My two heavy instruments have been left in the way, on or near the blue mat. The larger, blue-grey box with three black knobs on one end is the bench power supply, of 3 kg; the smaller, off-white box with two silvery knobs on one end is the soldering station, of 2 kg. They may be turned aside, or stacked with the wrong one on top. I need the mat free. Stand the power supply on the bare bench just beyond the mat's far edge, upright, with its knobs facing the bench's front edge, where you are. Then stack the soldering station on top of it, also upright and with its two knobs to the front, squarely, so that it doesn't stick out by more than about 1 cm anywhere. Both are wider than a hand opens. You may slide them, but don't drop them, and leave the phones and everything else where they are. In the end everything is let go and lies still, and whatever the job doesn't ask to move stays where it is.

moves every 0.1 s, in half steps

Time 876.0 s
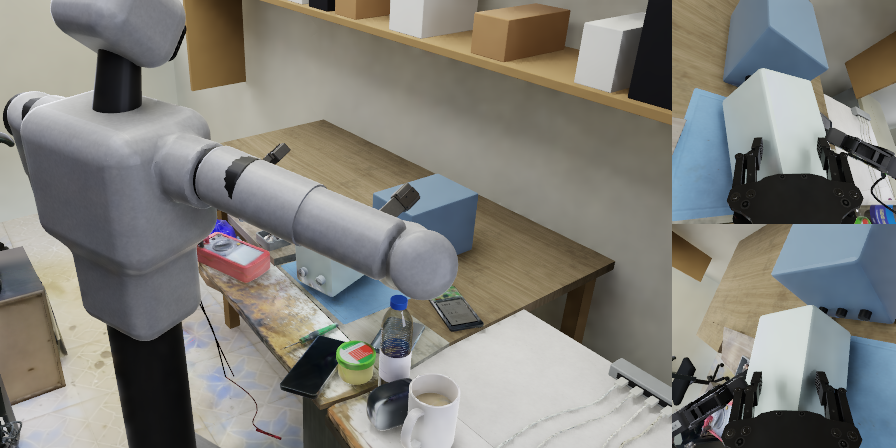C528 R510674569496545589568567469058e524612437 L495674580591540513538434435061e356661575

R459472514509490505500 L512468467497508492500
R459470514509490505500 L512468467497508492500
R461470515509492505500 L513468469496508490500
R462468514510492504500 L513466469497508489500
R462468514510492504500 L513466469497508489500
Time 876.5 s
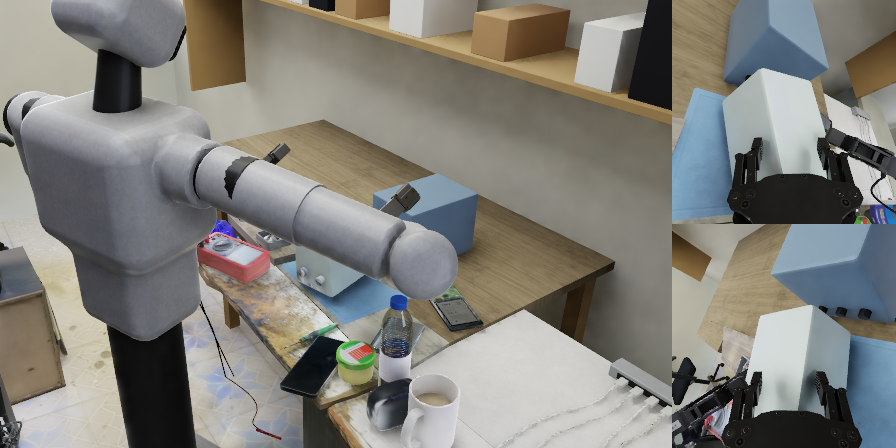C528 R510674569496545589568567469058e524612437 L495674580591541512538434435061e356661575

R459470514510490504500 L512468467497508492500
R459470514507490504500 L512470467497508492500
R459470514509490505500 L512468467497506492500
R462470514510492504500 L513468469496506490500
R462470514510492504500 L513468469497508489500
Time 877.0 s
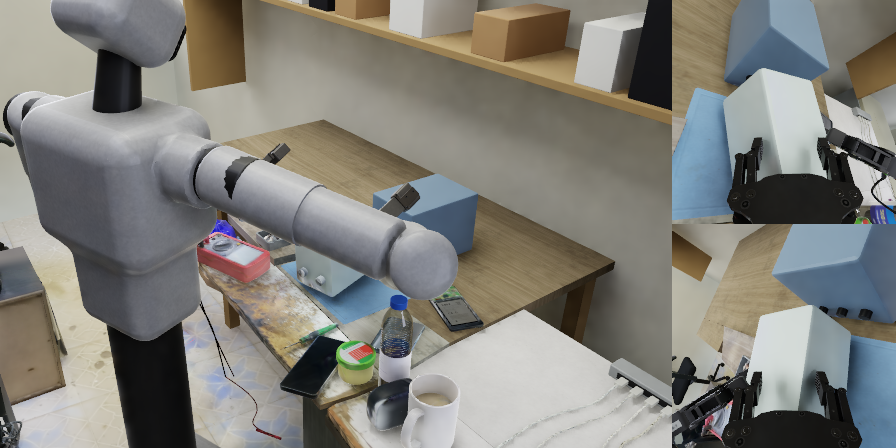C528 R510674569496545589568567470058e524612437 L495674580590541513539434435061e356661575

R461472512507490504500 L512468467497508489500
R461472512507490504500 L512468467497508492500
R462470514509492505500 L512468467497508492500
R462470514510492504500 L513466469496508490500
R462470514510492504500 L513466469497508489500
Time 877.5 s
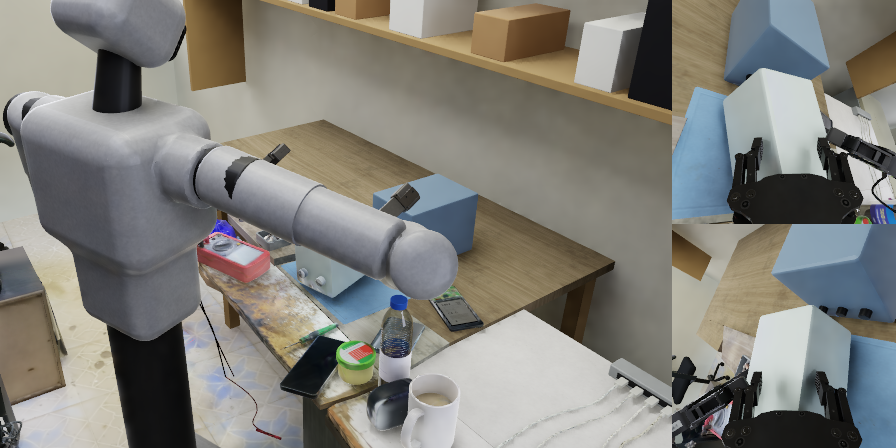C528 R510674569496545589568567469058e524612437 L495674580590541513539434435061e356661575

R462470514510492504500 L513466469497508489500
R461470515509490505500 L513466469498508490500
R459472514509490505500 L513468469497508492500
R459472514509490505500 L513468469497508492500
R459470514510492504500 L513468469496508490500
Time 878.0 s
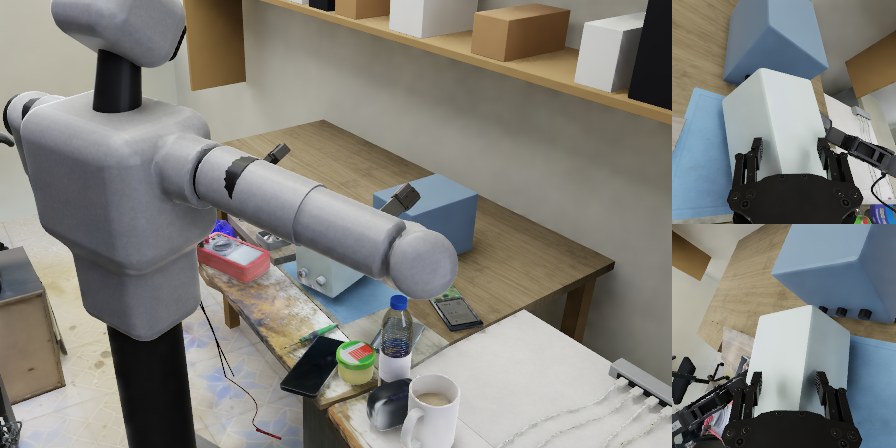C528 R510674569496545589568567469058e524612437 L495674580590541512538434435061e356661575

R459470514510492504500 L513468469496506490500
R459470514509490505500 L512468470496506490500
R459472514509490505500 L512468470497508492500
R459470514509490505500 L513468469498508490500
R461470515510490504500 L513466469497508489500
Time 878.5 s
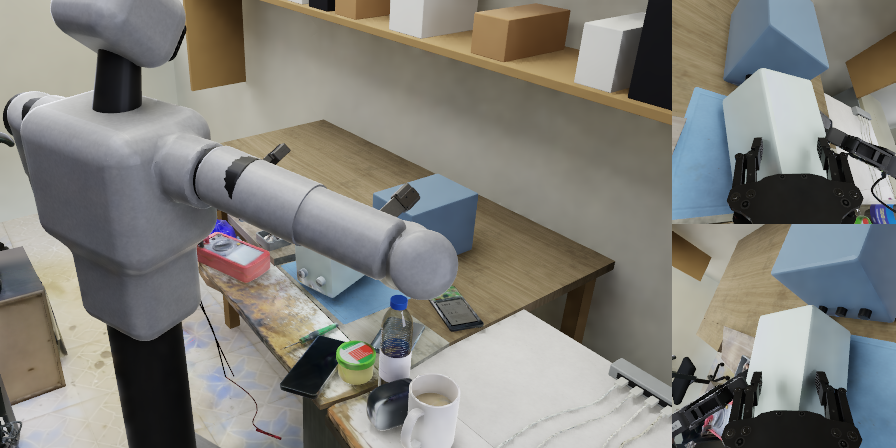C528 R510674569496545589568567469058e524612437 L495674580590541513539434435061e356661575

R461470515510490504500 L513466469497508489500
R462470514509492505500 L513468469496508490500
R462470514509492505500 L513468469496508490500
R459468514509490503500 L513466469497508492500
R459466514509490503500 L515464467498508490500
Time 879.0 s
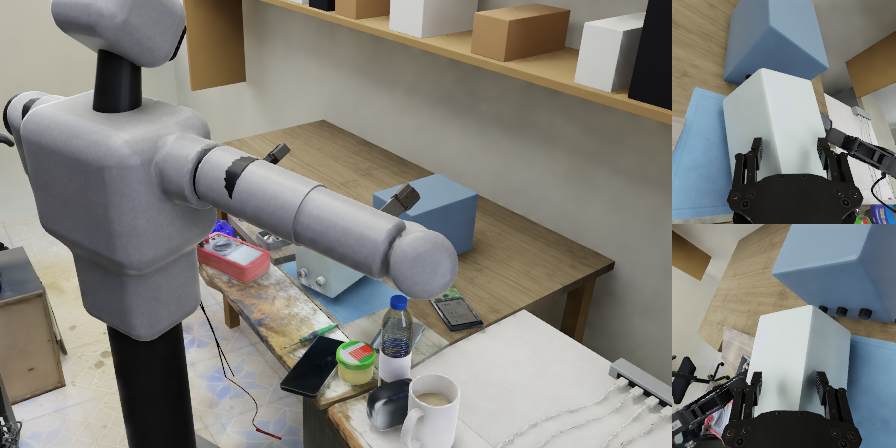C528 R510674569496545589568567469058e524612437 L495674580590541512539435435061e356661575

R461460515509490505500 L515458467498508490500
R462454514509490505500 L515450467498510487500
R464444515509490503500 L516440466501512487500
R465436514509490503500 L515434467501512487500
R465432514509490503500 L515430467501512487500
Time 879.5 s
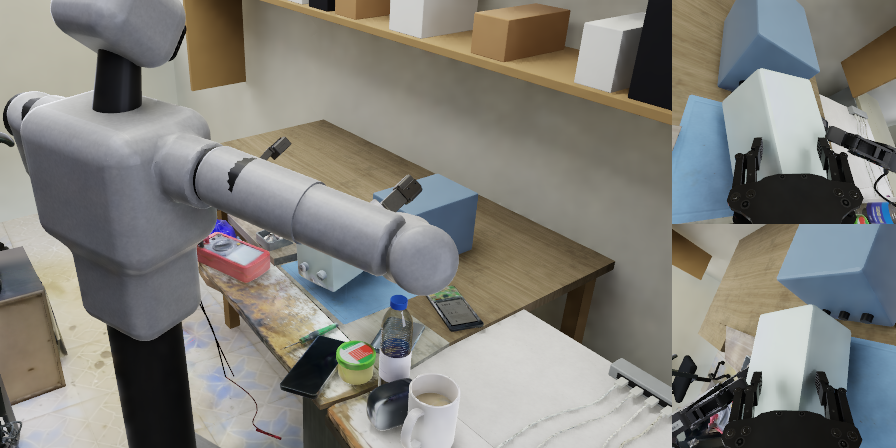C528 R511669569495546589568566469058e524609436 L496669580591539511536436433061e357661576

R464432515509490503500 L513430469501514487500
R462434514509490503500 L513430469504514487500
R462432514509490503500 L513428469504512487500
R464434512507490504500 L512428467504512487500
R464434512509490503500 L509430467504514487500
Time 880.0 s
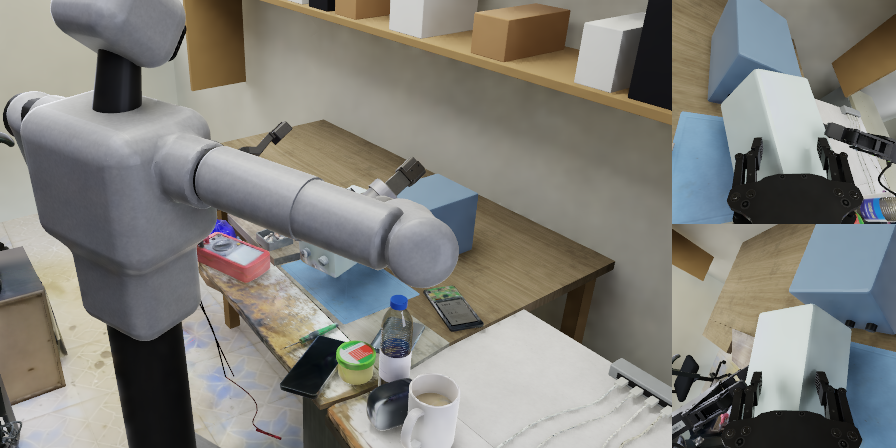C528 R512660569495547588568566469058e523605434 L497661580593537509532439428061e358659579

R464434512509490503500 L509430467502514486500
R465434514509492503500 L511430469502512486500e511500503
R465432514509492503500 L511428469504512487500
R465432514509492503500 L511428469504512487500
R465432514510492501500 L509428467502512486500
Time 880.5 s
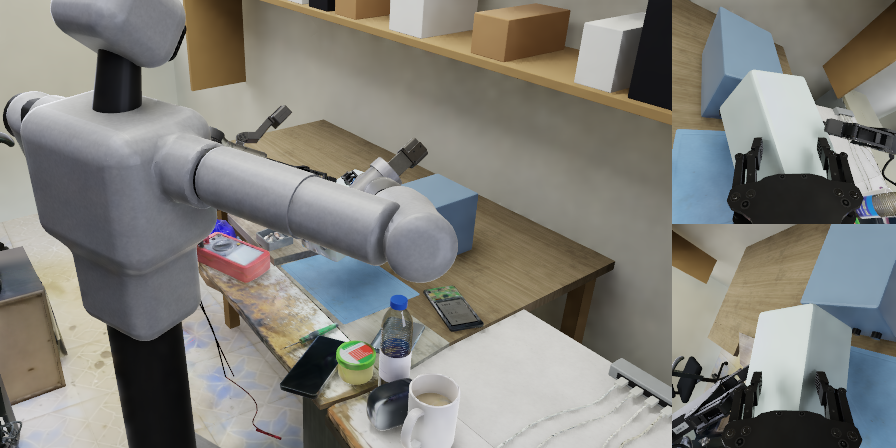C528 R512651570495547588568566468058e523602433 L497652580594533508527442423061e359657581

R465434511510492501500 L508430469502512486500
R465434511510492501500 L508430469501512487500
R466434512508492500500 L508430469501510487500
R468434514508492500500 L511430471500508489500
R469436515511492500500 L512430473500510489500
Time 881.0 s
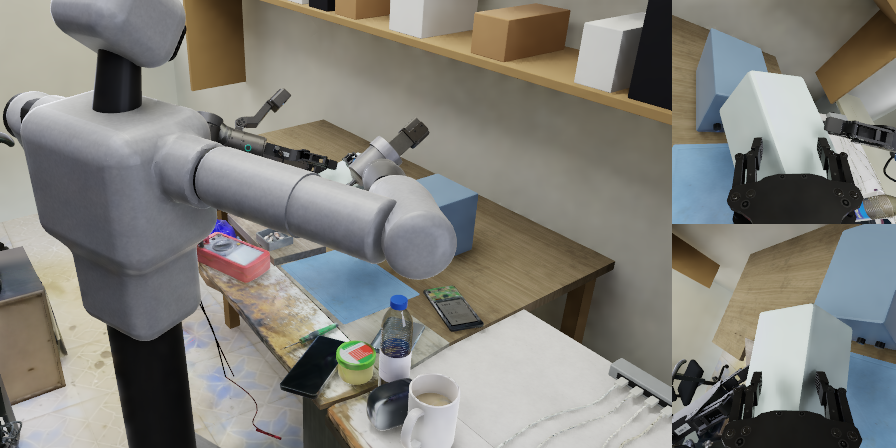C528 R513641570497546589569565468058e522601432 L498642581595530507524443421061e362656583

R474438516511492500500 L515430476498510487500
R476440519510494498500 L518434478497508489500e534502502
R482446524510494498500 L525440482496506490500e540502499
R487452529511494500500 L531444488494506489500
R491460530511494500500 L535454489494506489500
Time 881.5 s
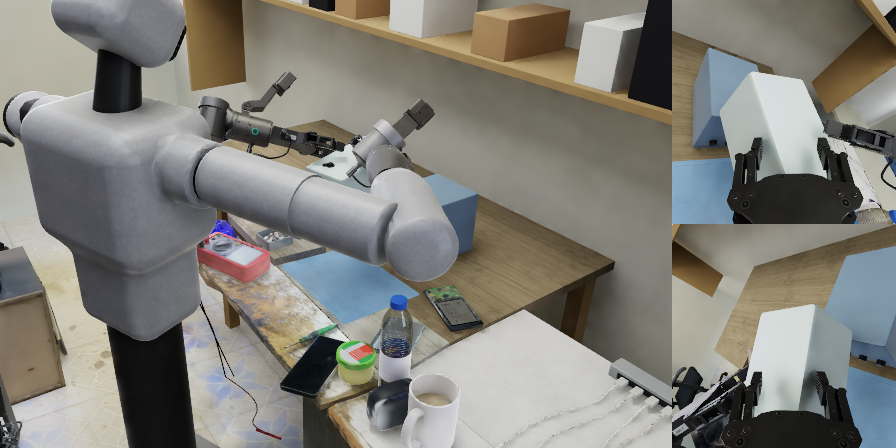C528 R517633574500544590570564469058e523603434 L502634585596528508524442422061e368655585

R492466531511494500500 L537460491493506490500
R494470533511496500500 L539464491493508490500
R495472534513496498500 L539466491494508489500
R495474534513496498500 L541468489493506490500
R495474534513496498500 L542468490493506490500
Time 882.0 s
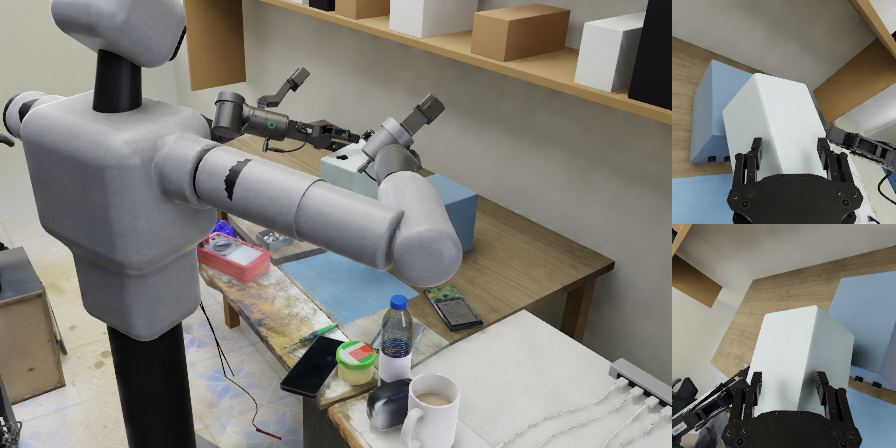C528 R524632580505540591571563469058e526608438 L510633592596527510525439425061e376654585

R494476536513496498500e509538528 L545466490493506490500
R495476537513496498500e508542530 L545466490493506490500
R495476537511496500500 L546464489493506490500
R495476537513496498500 L546464489493506490500e545496490
R495474537513496498500 L548464487493506490500e548494490
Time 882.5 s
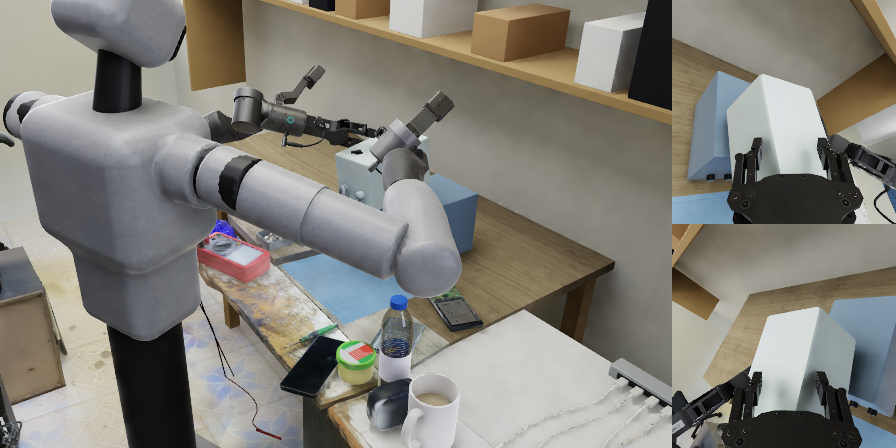C528 R532632586511536593573561468058e527615444 L519633600595528513529435429061e384652585

R495474537513496498500 L549462486493506490500
R495474537511496497500 L551462487493506490500
R495476537513498498500 L551462487493506490500
R495476537513498498500 L551462485494506492500
R494476536511496500500 L550460482496506493500
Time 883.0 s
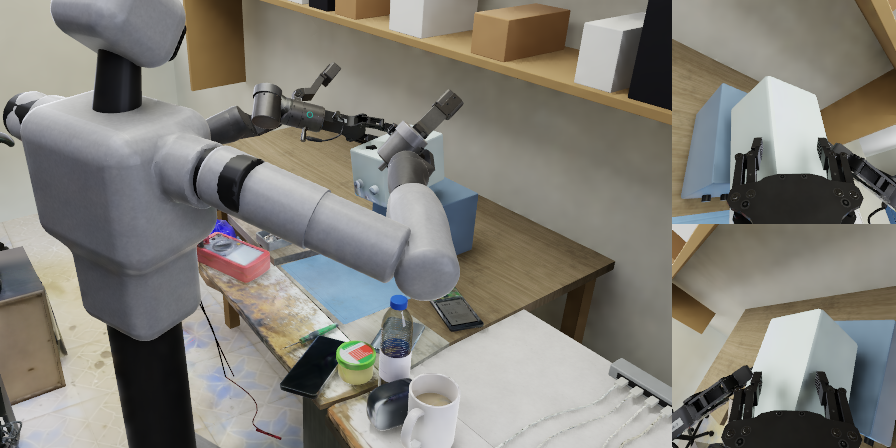C528 R539632593517532593573559467058e528620450 L527633607594529516532432434061e393648585

R495476534511496500500 L550460479496506493500
R494476533511498500500 L550460479494506492500
R491478533510498501500 L549462475494506492500e534464510
R489478531509496503500 L547462473496508493500e531462513
R488478530509496503500 L546466469497510494500
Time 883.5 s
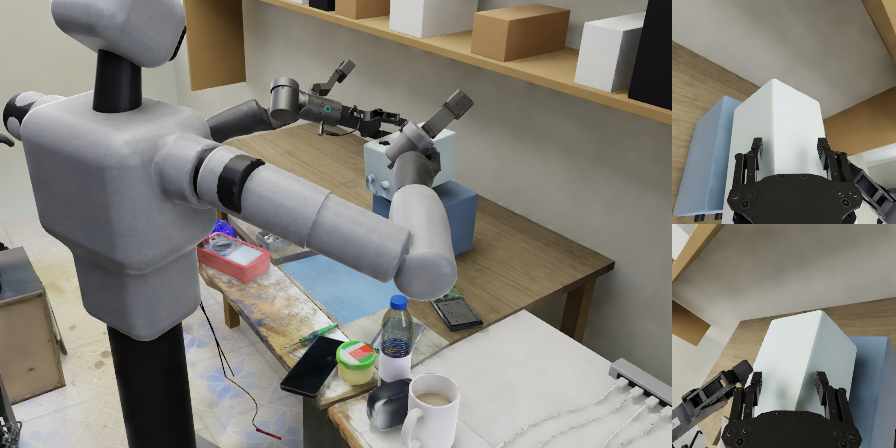C528 R546632597522530593572560464058e529624455 L535633613593532519536431438061e400642587

R489478529509496503500 L547468468497508494500
R491478527509496503500 L547468465494508494500
R491478527510496504500 L546468463494508494500e533464503
R491480530509496505500 L549470463494506494500e530462503
R491482530509496505500 L549472463498506496500
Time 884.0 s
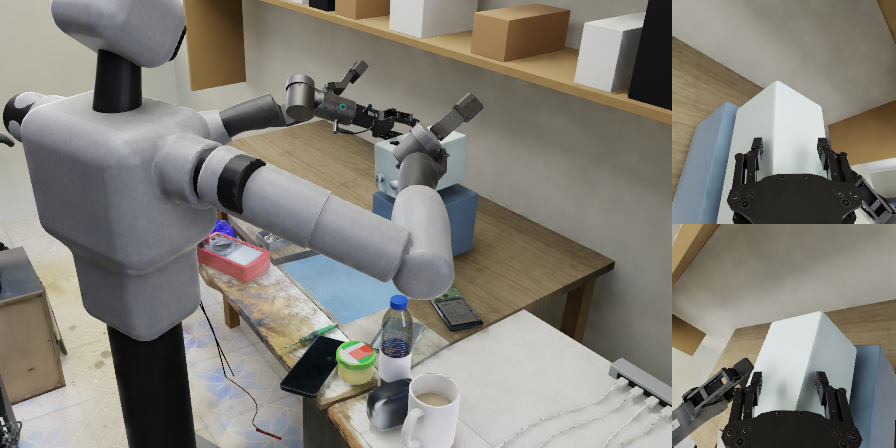C528 R553634601525530592568562461058e529626459 L542635617591536522542430442061e406635588

R489486526509498505500 L547476459497508494500
R488490524509498505500e495520520 L547480456496508496500
R479496519507496507500e495520514 L538486451496508496500
R472498515504494507500 L530486448496508496500e513480501
R469500512504494504500 L523490450497508494500e504482507
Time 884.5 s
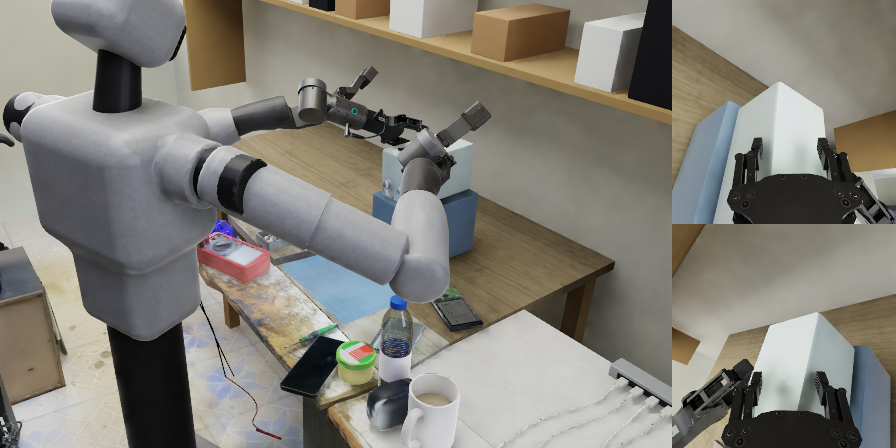C528 R557639601529531591564564457058e528629461 L547639617589539524546430445061e410632587

R466500512504492504500 L517492459500508497500
R464500512504492504500 L515494461498508496500
R464502512504490504500 L510498466497508497500
R471502511503492503500 L508502474497506497500
R476502508501494501500 L505502480499506499500
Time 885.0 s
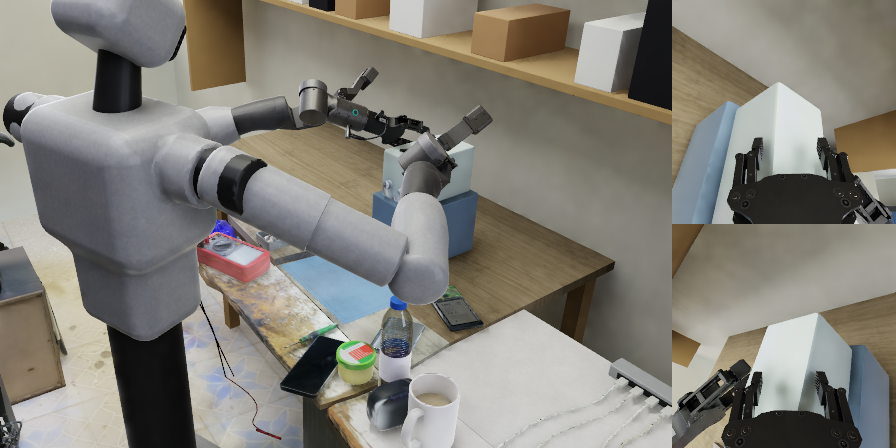C528 R558640601529531591564565458058e528629461 L547640617589539524545430445060e410630588

R480502506 L502504483e495488511
R482502505 L502504486499504499500e493486513
R486502503501496501500 L501506490501502501500
R490502502499498501500 L500506494
R496502502499500501500 L497508500499500501500
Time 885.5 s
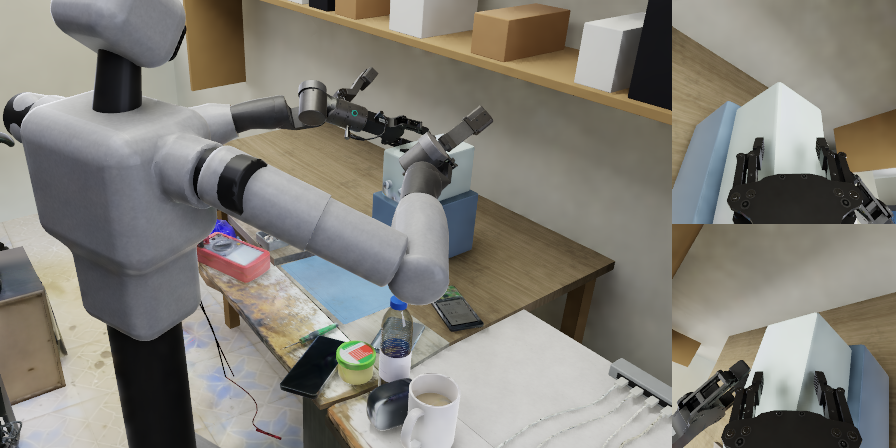C528 R558640601529531591564565458055e528629461 L547640617589538524545430445058e409628589

R497502500 L496508502
R496502502 L497506500
R496502502 L499506499e497492506
R496502502 L499506499e497492506
R496502502 L500502500
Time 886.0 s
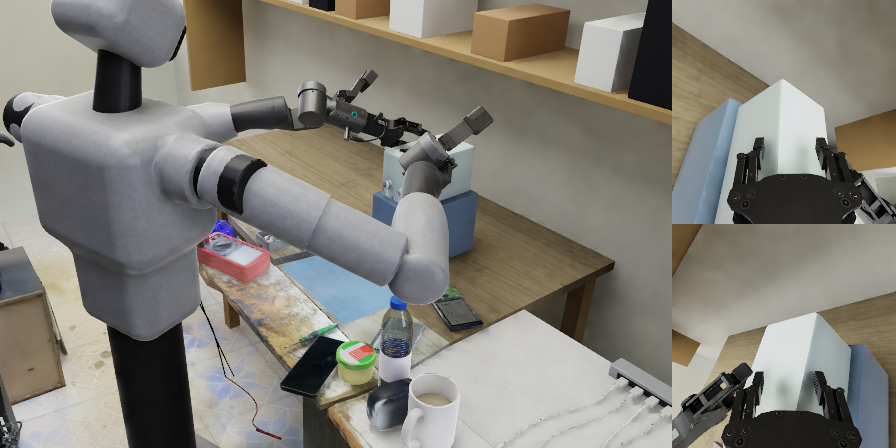C528 R558640601529531591563565458055e528629461 L546641617589539523545430445057e408628590

R496502502
R496502502
R496502502
R496502502
R498498493 L492496506
R502496483 L483494512
R509492462 L467492523
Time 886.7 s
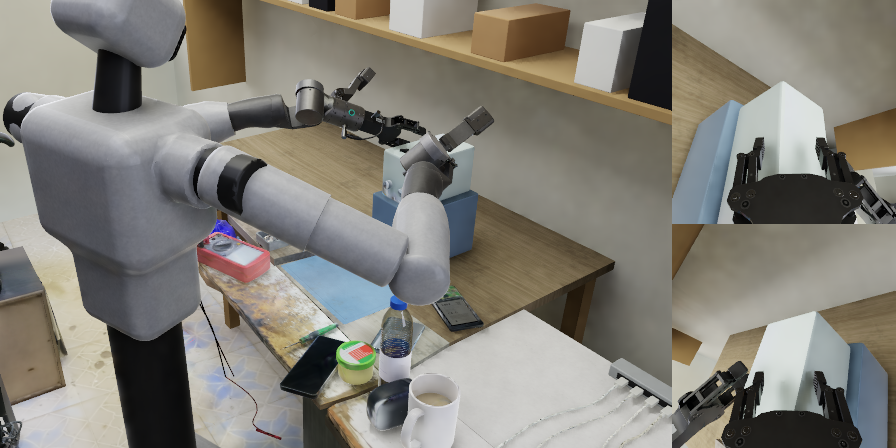C528 R558639598528531591563565458054e528627458 L544640618589539523545430445057e406628592

R514490444499502499514 L451490531
R503490433 L436492524
R486492434500500500495 L431494512
R483496448500498500488 L445498503
R482500458499500499491 L455500498
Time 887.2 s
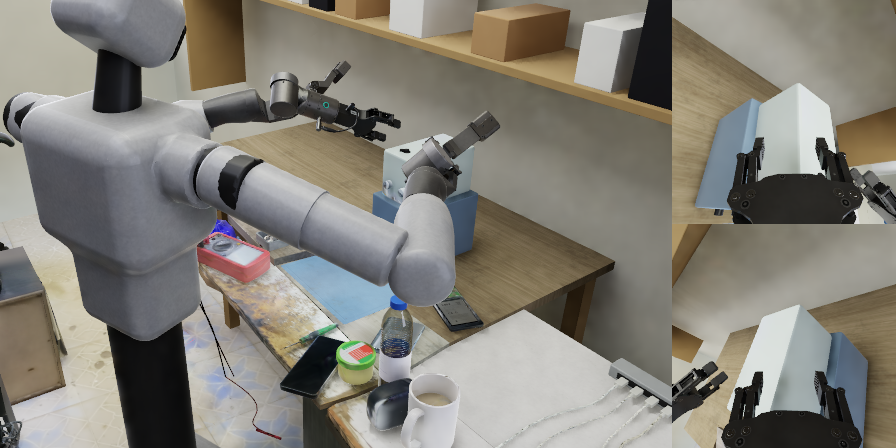C528 R557637584529531591563565458056e526618444 L530637622589539523545430445057e394631597

R481500465 L460502493
R478500471 L464502494
R484500476 L472502495
R488500480 L477502495
R491500486 L482502496
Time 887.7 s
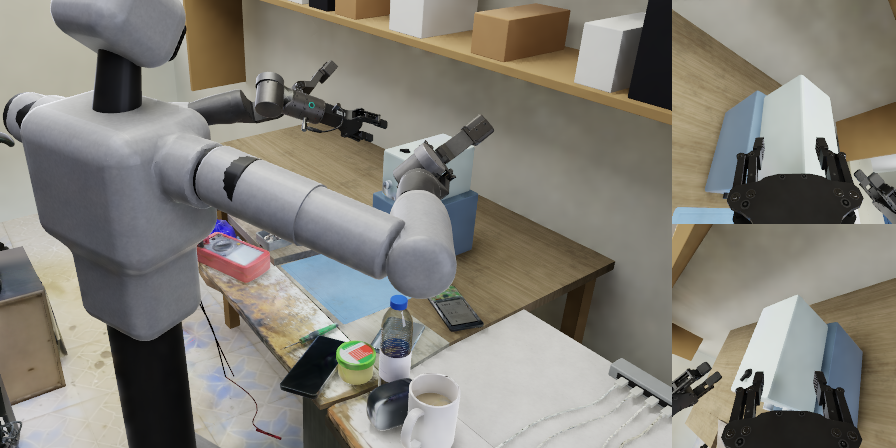C528 R553637578529531591563565458055e525611437 L523637620589539523545430445057e387633598

R493500487 L484502496
R490500488 L486502498
R490500488 L484502496
R490502488 L484502496
R493502490 L489502497
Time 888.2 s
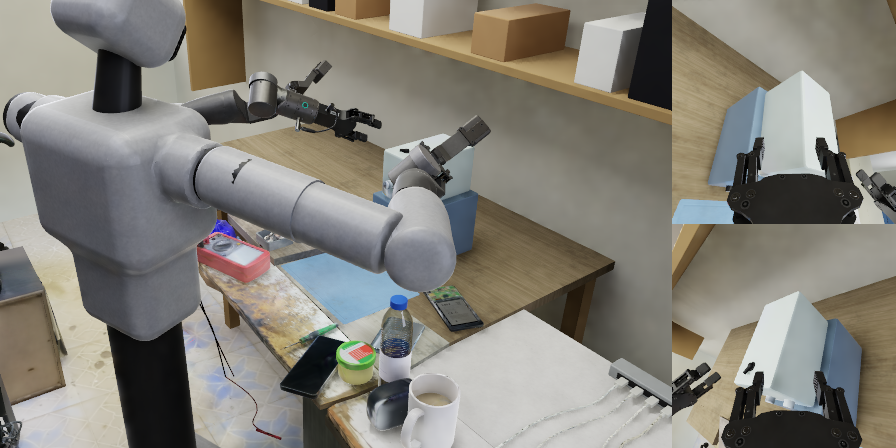C528 R551636575529531591563565458055e524607435 L520637619589539523545430445057e384634599

R496504496 L494504500
L497504503
L497504503
L497504503
L497504503
hold
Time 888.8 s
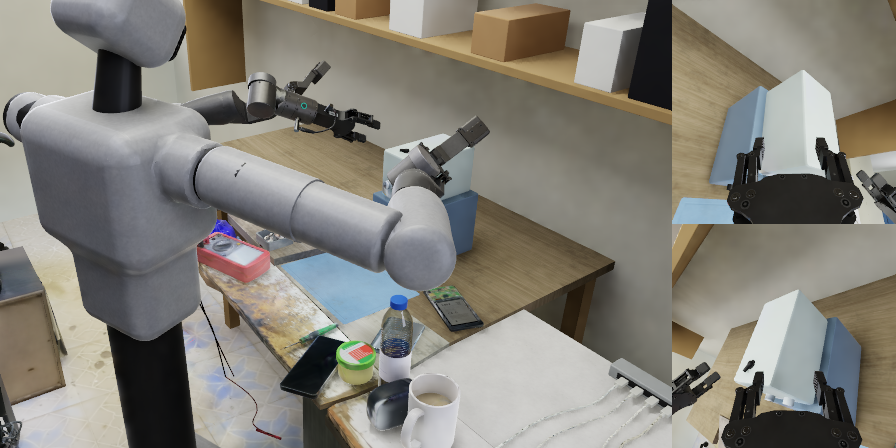C528 R551636575529531591563565458055e524607435 L520637619589539523545430445057e383634599

hold
hold
hold
hold
hold
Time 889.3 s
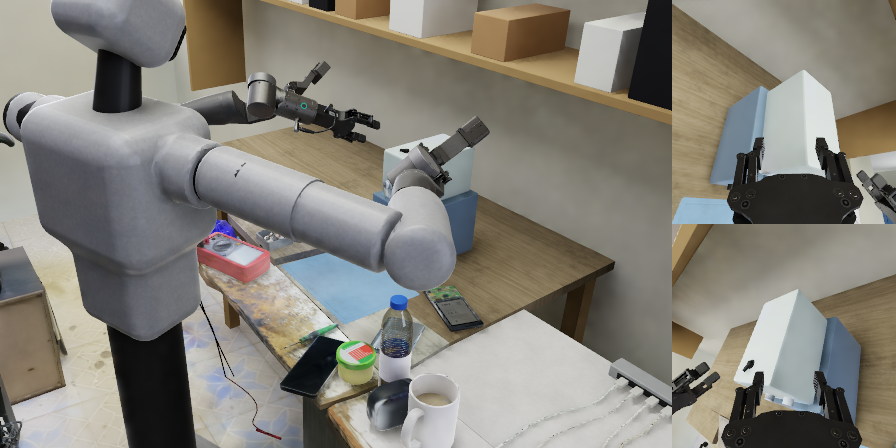C528 R551636575529531591563565458055e524607435 L520637619589539523545430445057e383634599

hold
hold
hold
hold
hold
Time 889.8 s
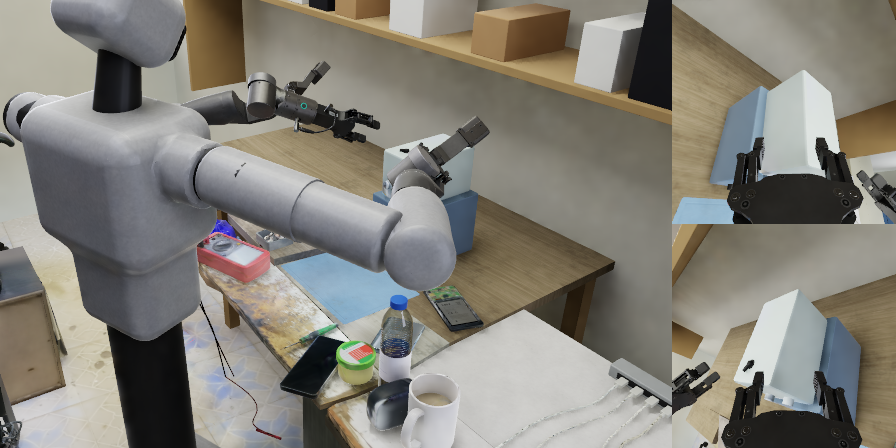C528 R551636575529531591563565458055e524607435 L520637619589539523545430445057e383634599

done
